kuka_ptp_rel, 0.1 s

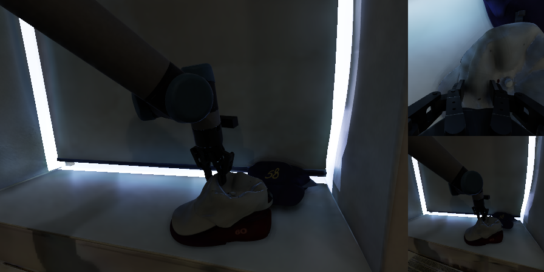R joints -226 -71 110 -138 -85 -22, 517 -315 110, 18 -6 -98, -41 -91 -2, 37. Camera -32 -460 345, 94 29 -20, 28 -96 -6

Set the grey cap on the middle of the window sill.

PTP_REL {A1 0.00, A2 -0.24, A3 -0.14, A4 0.38, A5 0.00, A6 0.00}
GRIP(0.0)
